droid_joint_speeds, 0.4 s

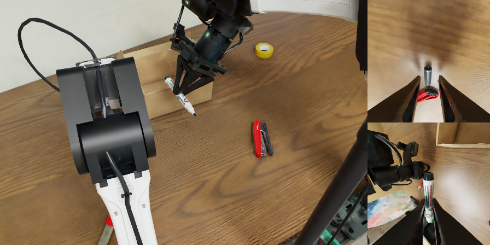R joints 21 113 97 -57 -38 25, 369 3 177, -2 66 -75, -1 -75 -66, 14. L joints -14 124 89 -54 1 -18, 392 160 26, 0 0 -100, 10 -100 0, 36. Camera -93 260 694, 56 -32 -76, -50 -87 0

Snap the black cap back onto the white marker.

[0.00, 0.00, 0.00, 0.00, 0.00, 0.00, 1.00, 0.00, 0.01, 0.01, 0.00, 0.00, 0.00, 0.62]
